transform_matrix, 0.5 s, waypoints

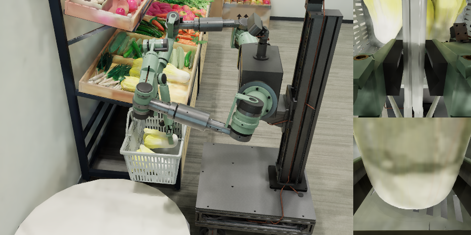R 347 7 195, -18 24 -95, 1 -97 -25, 63. L 416 75 415, -9 0 -100, 0 -100 0, 18. Camera 109 1551 1407, 11 -82 -56, -99 -14 0
right matrix: 0.984 0.008 -0.179 0.347 0.052 -0.968 0.244 0.007 -0.172 -0.249 -0.953 0.195; gripper: 0.063
left matrix: 0.996 0.004 -0.093 0.416 0.005 -1.000 0.002 0.075 -0.093 -0.003 -0.996 0.415; gripper: 0.018

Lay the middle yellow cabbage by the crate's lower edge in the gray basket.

right matrix: 0.984 0.009 -0.178 0.347 0.053 -0.969 0.242 0.009 -0.170 -0.248 -0.954 0.194; gripper: 0.075
left matrix: 0.996 0.004 -0.094 0.416 0.004 -1.000 0.002 0.075 -0.094 -0.003 -0.996 0.415; gripper: 0.000
